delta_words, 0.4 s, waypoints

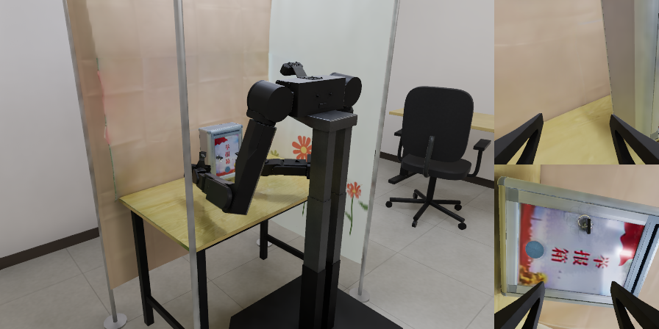R -42 595 1696, -74 2 67, -13 -99 -11, 69. L -249 598 1612, -37 -3 93, 90 22 37, 70. Base. Camera 737, 0 34 94, 100 0 0

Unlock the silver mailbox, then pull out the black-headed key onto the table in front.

R left 16 down 1 near 14 cw 2 open 1 L left 1 down 2 near 3 tipaway 2 ccw 1 tipright 5 open 1 B500500500
